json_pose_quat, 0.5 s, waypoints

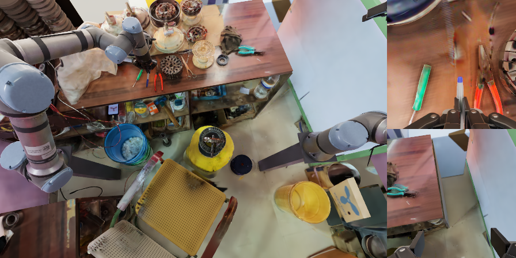R 382 -726 436, 48 1 -88, 0 -100 -2, 87. L 486 194 56, -1 1 -100, -9 -100 -1, 7. Camera -178 -29 962, 31 -1 -95, -6 -100 0
{"right": {"position": [0.382, -0.726, 0.436], "rotation": [0.007, -0.969, 0.004, -0.248], "gripper": 0.087}, "left": {"position": [0.486, 0.194, 0.056], "rotation": [0.003, -0.999, 0.045, 0.005], "gripper": 0.007}}

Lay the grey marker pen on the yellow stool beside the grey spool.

{"left": {"position": [0.487, 0.193, 0.062], "rotation": [0.001, -0.999, 0.049, 0.001], "gripper": 0.000}}
